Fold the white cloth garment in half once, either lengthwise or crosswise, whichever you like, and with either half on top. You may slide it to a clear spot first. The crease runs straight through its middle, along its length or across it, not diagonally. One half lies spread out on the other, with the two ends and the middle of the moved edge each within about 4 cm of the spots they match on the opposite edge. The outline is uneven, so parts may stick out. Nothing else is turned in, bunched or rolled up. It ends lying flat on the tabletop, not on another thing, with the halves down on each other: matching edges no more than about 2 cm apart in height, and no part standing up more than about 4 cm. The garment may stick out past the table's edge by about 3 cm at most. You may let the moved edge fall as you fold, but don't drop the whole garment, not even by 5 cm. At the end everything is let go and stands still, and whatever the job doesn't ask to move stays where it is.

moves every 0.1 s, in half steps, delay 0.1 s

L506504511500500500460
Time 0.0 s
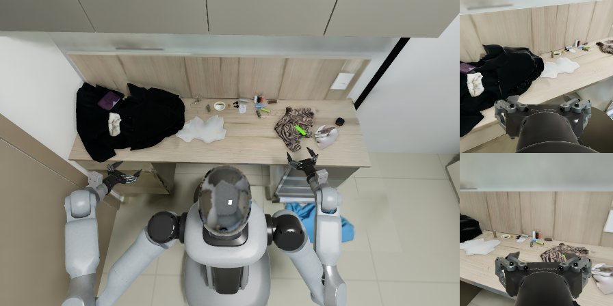C563 R589761397476528593597498526102e602767241 L396759371530556577592505461101e398724227

L511506520500500500460
L526512538500500500460e468474524
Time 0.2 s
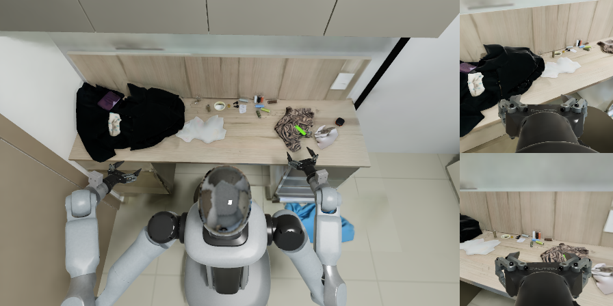C563 R589761397476528593597498526102e602767241 L396760373530556577592505461073e397723228

L532516551500500500462e457466536
L548528567494500499474
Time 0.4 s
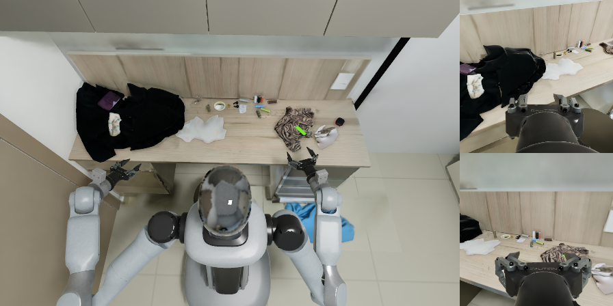C563 R589761397476528593597498526102e602767241 L399761378529556578592505462049e393721231

L552532579494498499485
L561532590493498501500e427478597
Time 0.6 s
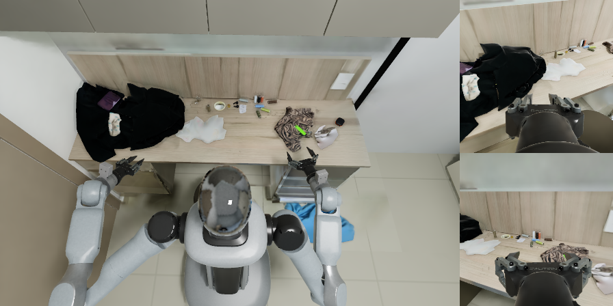C563 R589761397476528593597498526102e602767241 L403765387528557577593504463035e386720239

L560536591490494500500e425466614
L561542590486492501500
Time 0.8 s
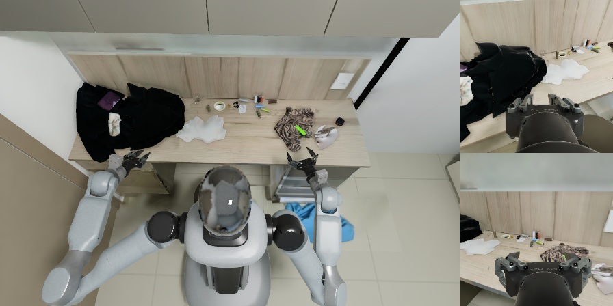C563 R589761397476528593597498526102e602767241 L408768397525560576594503466035e379718250

L558546589483488501500
L554544593480484501500
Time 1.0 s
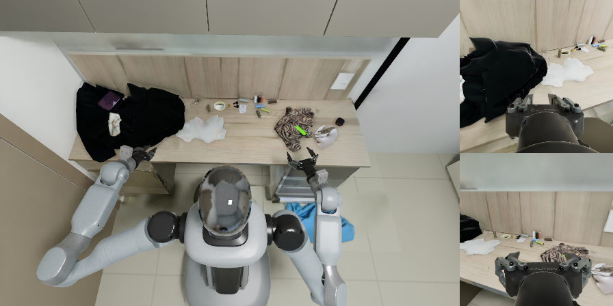C563 R589761397476528593597498526102e602767241 L414772406521564573596501471035e373715265

L550546591478482502500
L547548591474480503500
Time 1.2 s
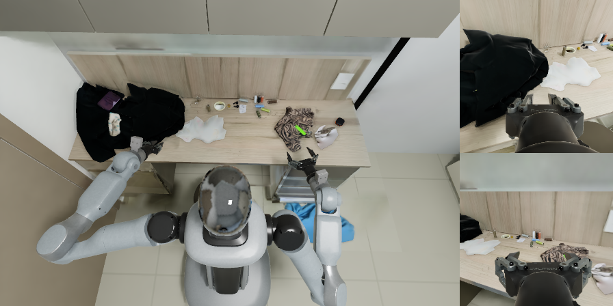C563 R589761397476528593597498526102e602767241 L419777415516570569598500478035e369712283

L542550592471476503500
L533546587473474504500
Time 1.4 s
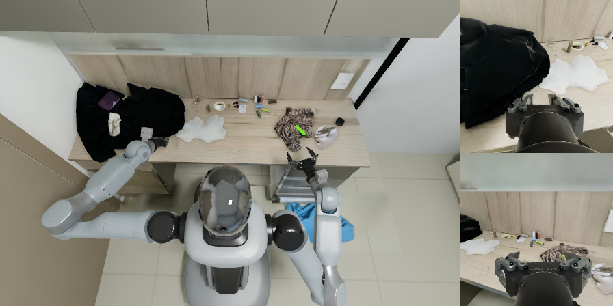C563 R589761397476528593597498526102e602767241 L424782424510578562599498487035e369709303

L527548576473474504500
L518544563476476502500
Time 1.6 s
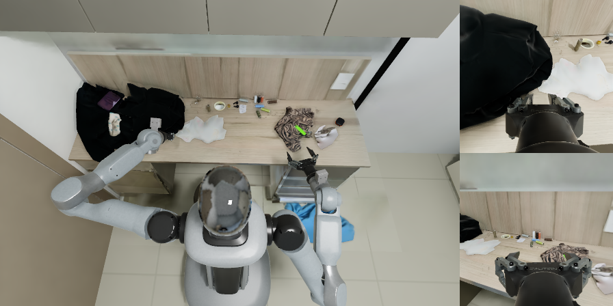C563 R589761397476528593597498526102e602767241 L428788431503584554600498497035e373706320

L511538554480480501500
L501530536486484501500
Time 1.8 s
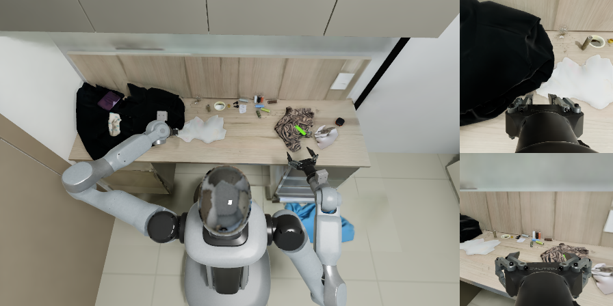C563 R589761397476528593597498526102e602767241 L430792437499588547600499504035e377705330

L498522525490488503500
L497512513494494502500
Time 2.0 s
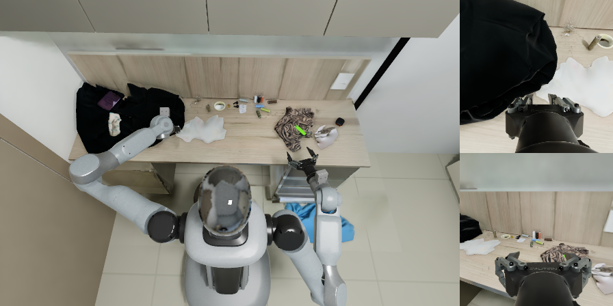C563 R589761397476528593597498526102e602767241 L430794439497590544600500508035e380704336

L499504506e508490509
Le501490502
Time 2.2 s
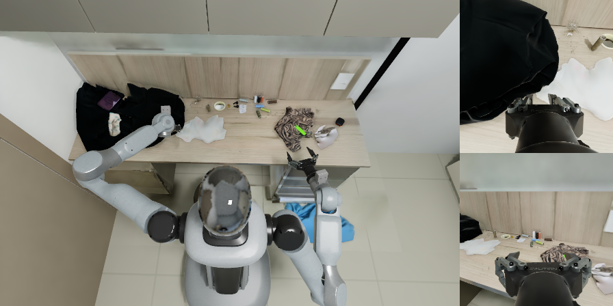C563 R589761397476528593597498526102e602767241 L429795440496590543600500509035e381704337

hold
hold
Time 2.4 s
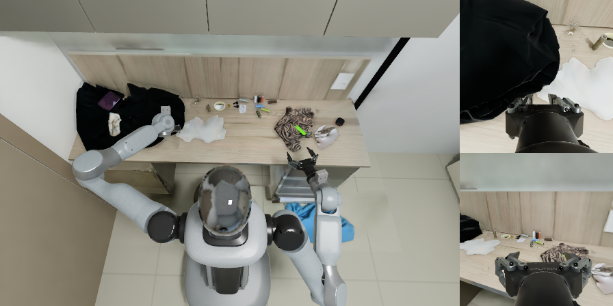C563 R589761397476528593597498526102e602767241 L429795440496590543600501509035e381703337

hold
L511508501
L521518501
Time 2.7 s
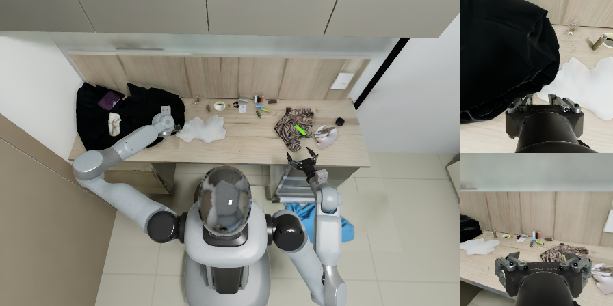C563 R589761397476528593597498526102e602767241 L430795440496590544600500509035e382703338

L528536503499498498500
L531544506
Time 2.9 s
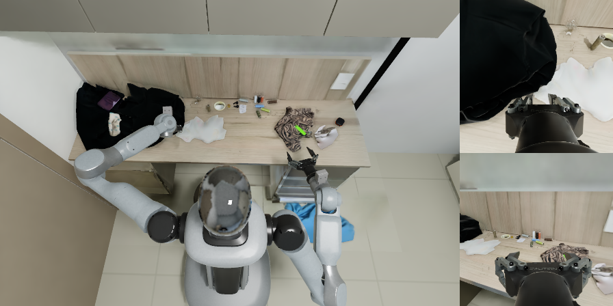C563 R589761397476528593597498526102e602767241 L433797441496590544600500510035e383704340

L522546508e523500531
L512544511e521498529
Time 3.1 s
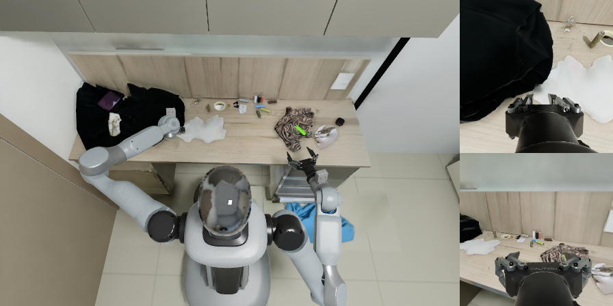C563 R589761397476528593597498526102e602767241 L436802441497590543600499510035e385704343

L502536512
L499530511
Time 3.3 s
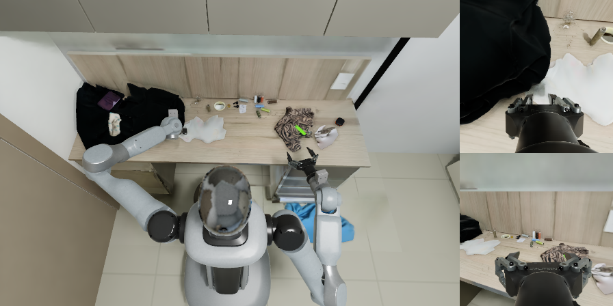C563 R589761397476528593597498526102e602767241 L437806443496590543600499510035e387705345

L498524507501498502500
L497516505
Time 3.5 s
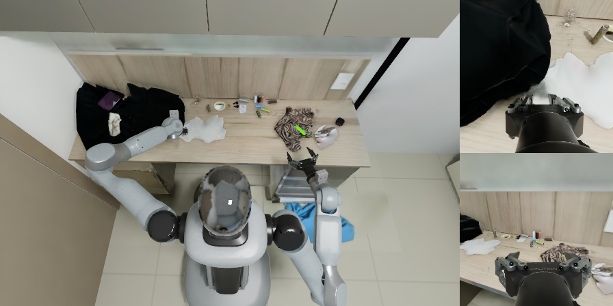C563 R589761397476528593597498526102e602767241 L437808444496590544599499510035e388705347

L498510501
L497504500
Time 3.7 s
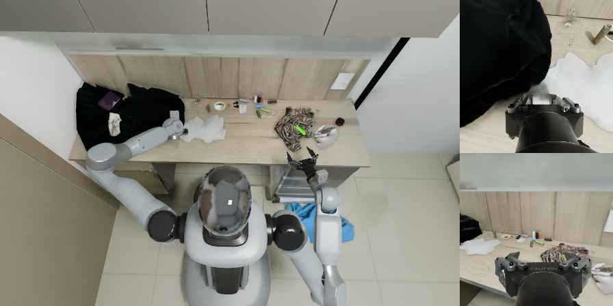C563 R589761397476528593597498526102e602767241 L437809444496590544599500511035e388706347

L499504498
L499504498
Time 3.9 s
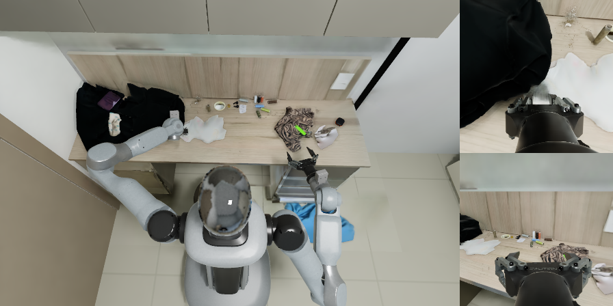C563 R589761397476528593597498526102e602767241 L437809444496590544599500511035e388706347

L499504498
L499504498
L499504498
L499502498
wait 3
L500502490497498500500
L500502482497494500500
L503502472500492500500
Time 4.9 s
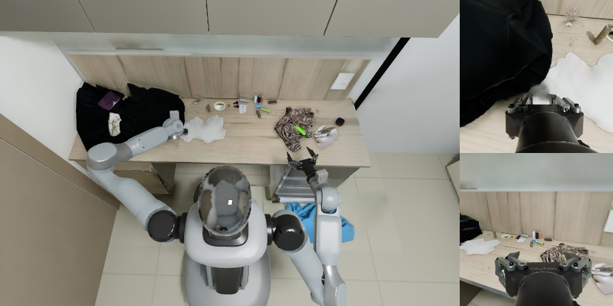C563 R589761397476528593597498526102e602767241 L436809443495590544599500513035e388706347

L506502466500492500500
L507502468497494500500
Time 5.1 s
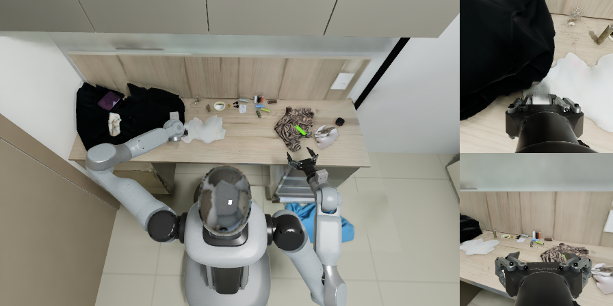C563 R589761397476528593597498526102e602767241 L436809441493590544599500516035e387706346

L507502474497494500500
L506502485
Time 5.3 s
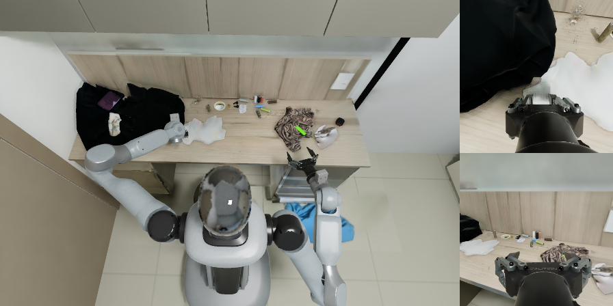C563 R589761397476528593597498526102e602767241 L437809438492590543598500519035e387706346

L504502492
L503502495
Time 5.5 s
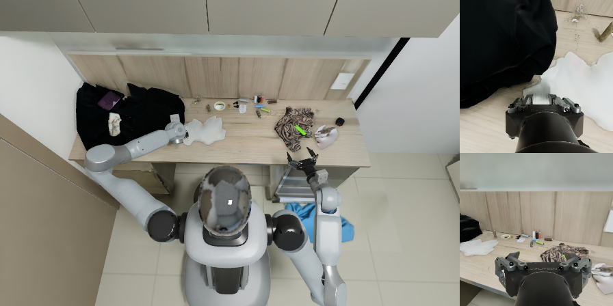C563 R589761397476528593597498526102e602767241 L437809438491590543598500519035e387706346

L503502495
L503502495
L503502495
L502502496
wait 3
L500486490
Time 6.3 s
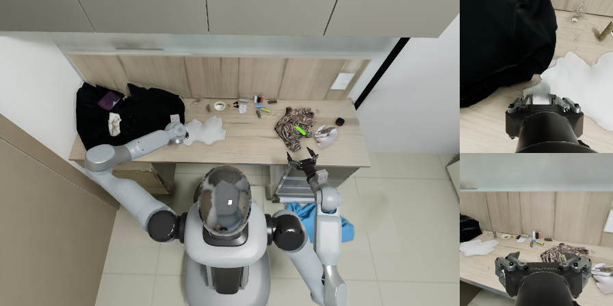C563 R589761397476528593597498526102e602767241 L437809438492590543598500519035e386706345

L497472484
L480458488
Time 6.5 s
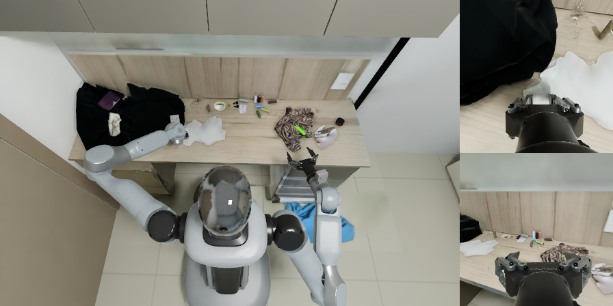C563 R589761397476528593597498526102e602767241 L437808435492591541598500519035e385705344

L464448494
L459462500504496499500
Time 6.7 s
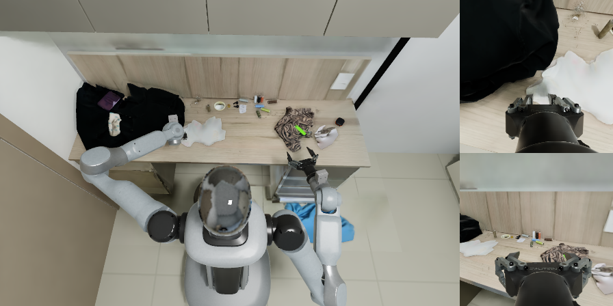C563 R589761397476528593597498526102e602767241 L433804433492591541598500519035e383704340

L464478506
L479486509
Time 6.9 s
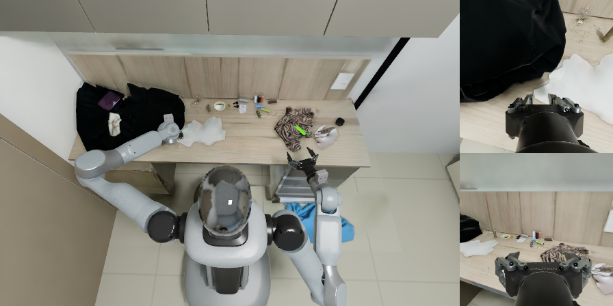C563 R589761397476528593597498526102e602767241 L430803432492591541598500520035e381704338

L490486510
L496488511
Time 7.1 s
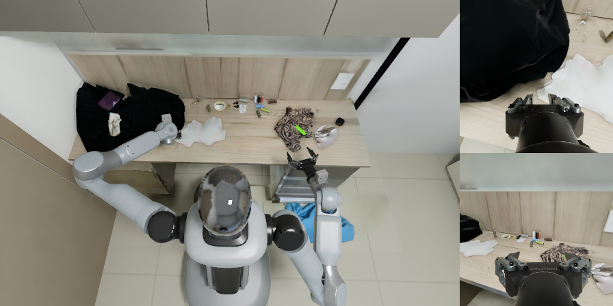C563 R589761397476528593597498526102e602767241 L429802432492591541598500520035e381704337

L496490511
L496490511
L498490510
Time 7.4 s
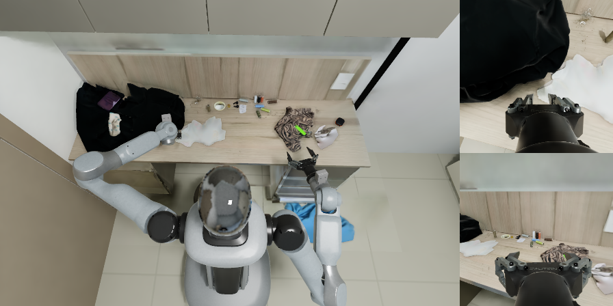C563 R589761397476528593597498526102e602767241 L429802433492590542598500520035e381704337

L496492508
L498494507
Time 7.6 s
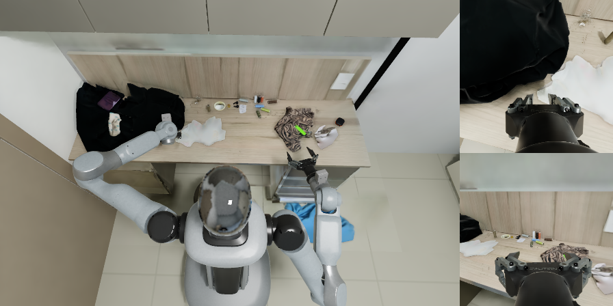C563 R589761397476528593597498526102e602767241 L429801433492590542598500520035e381704337

L498496504
hold
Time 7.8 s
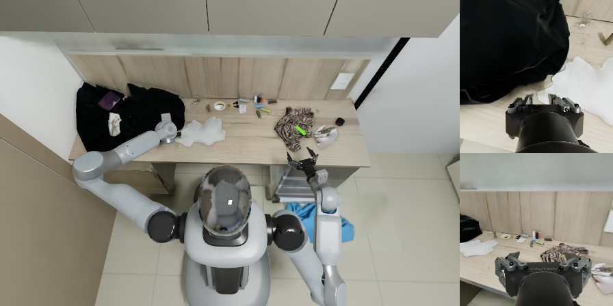C563 R589761397476528593597498526102e602767241 L429801433492590542598500520035e381703337

hold
L500520503
L498540504500496500500
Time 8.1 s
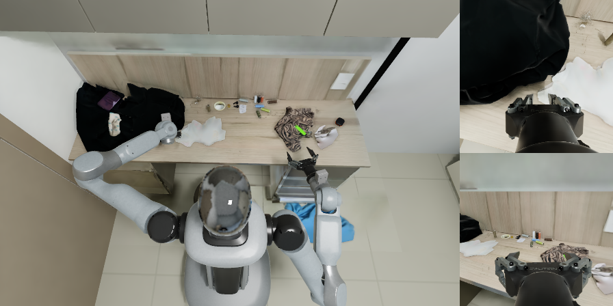C563 R589761397476528593597498526102e602767241 L429801434492590544598499520035e381704337

L496546501
L497536505498496501500
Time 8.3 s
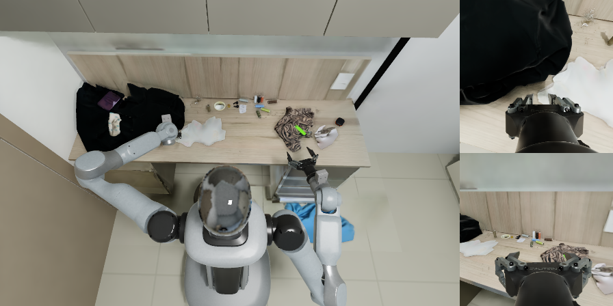C563 R589761397476528593597498526102e602767241 L428806434491590543598499522035e382705338

L497518505498498501466
L500510500498500501466
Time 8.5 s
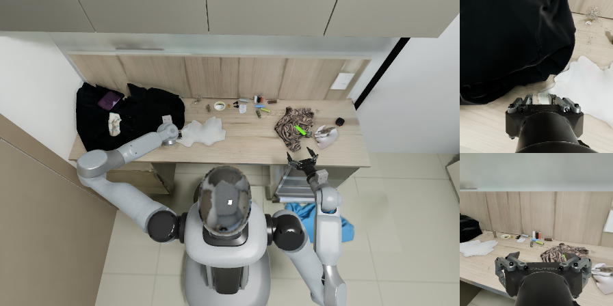C563 R589761397476528593597498526102e602767241 L428808435490590543597500523024e382706340

L500504497500500500477
L502504496500500500491
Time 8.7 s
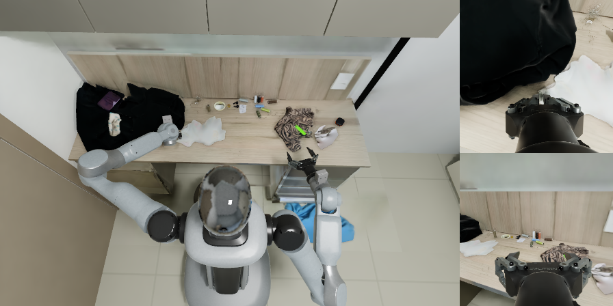C563 R589761397476528593597498526102e602767241 L428808436490590543597500523010e383706340

L502506496498500501491
L502506496498500501491
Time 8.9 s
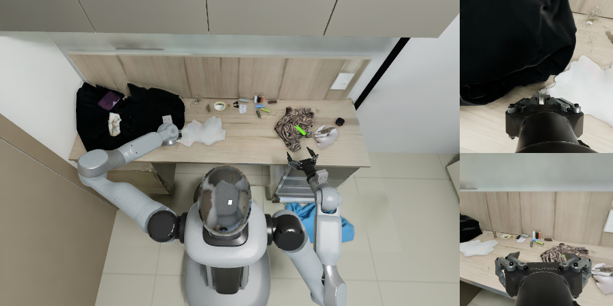C563 R589761397476528593597498526102e602767241 L428808436490590543597500523010e383706340

L502506496
L499504496
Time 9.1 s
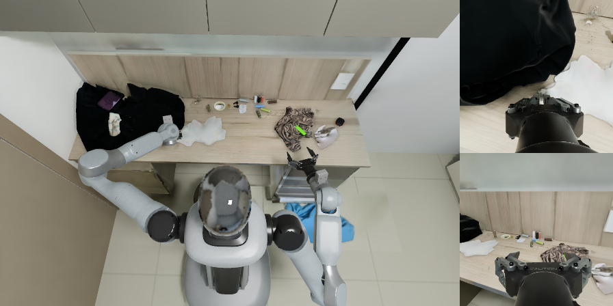C563 R589761397476528593597498526102e602767241 L428808436490590543597500523009e383706340

L499504496
L499504496
L500504497
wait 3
L502490499
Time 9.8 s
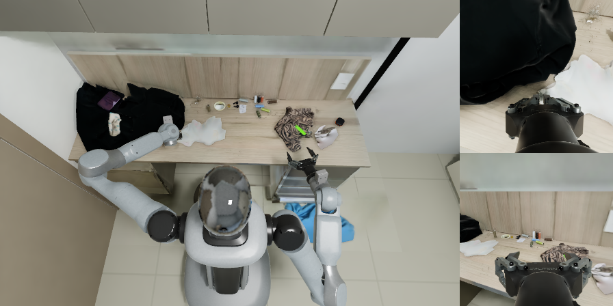C563 R589761397476528593597498526102e602767241 L428809435490590543597500523009e383706340

L503480500
L511458504500504500492
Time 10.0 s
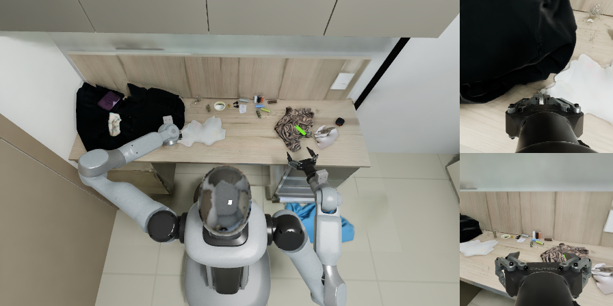C563 R589761397476528593597498526102e602767241 L428808434489590542597501523009e383705340

L516442510501504502492
L529422520503504503492
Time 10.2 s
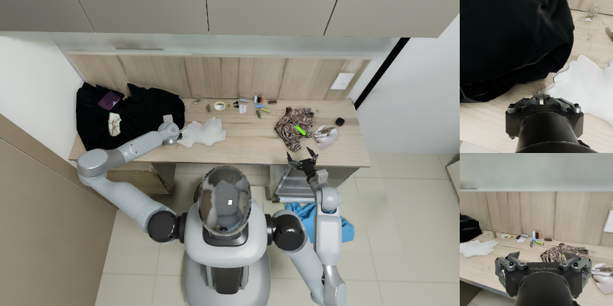C563 R589761397476528593597498526102e602767241 L429803434489591541597502522009e383704340

L542414520503504503492
L556410524504506505492
